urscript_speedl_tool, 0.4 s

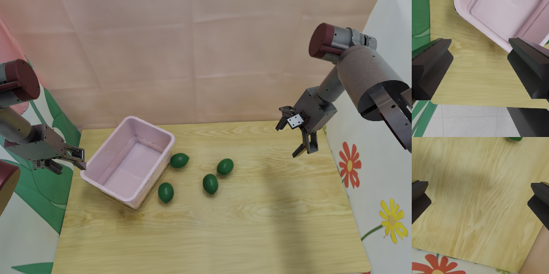R 237 733 466, -21 98 1, -40 -9 91, 83. L -356 691 361, 5 99 14, 98 -7 16, 51. Camera 993, 0 83 55, 100 0 0

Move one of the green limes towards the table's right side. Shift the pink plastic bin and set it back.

speedl(in_tool([0.124, 0.109, 0.221, -0.13, 0.07, -0.19]), a=5) # right
rq_move(0) # right
speedl(in_tool([-0.017, 0.037, 0.120, -0.13, -0.32, -1.73]), a=5) # left
rq_move(103) # left
